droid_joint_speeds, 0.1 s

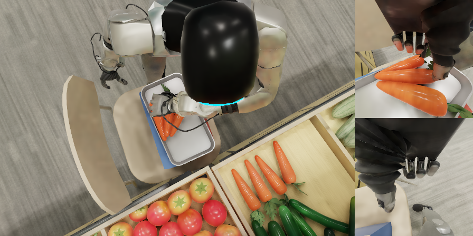R joints 0 -12 -15 48 -4 -3 -5, -47 -275 145, 30 55 -78, -1 82 57, 72, tips -17 -65 142, -16 -158 135, 5 -90 98, 16 -93 90, 31 -98 80. L joints -67 19 -79 7 62 -19 -28, 72 -88 269, -11 25 -96, -11 -97 -24, 56, tips -21 72 139, -20 143 134, -3 95 93, 11 100 86, 25 101 78. Camera 230 -67 1159, -11 1 -99, 10 100 0

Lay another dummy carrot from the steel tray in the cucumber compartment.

[0.00, 0.00, 0.00, 0.00, 0.00, 0.00, 0.00, 0.00, 0.000, 0.000, 0.000, 0.000, 0.000, 0.000, 0.000, 0.000, 0.000, 0.000, 0.000, 0.000, 0.000, 0.000, 0.000, 0.00, 0.00, 0.00, 0.00, 0.00, 0.00, 0.00, 0.19, 0.000, 0.000, 0.000, 0.000, 0.000, 0.000, 0.000, 0.000, 0.000, 0.000, 0.000, 0.000, 0.000, 0.000, 0.000]
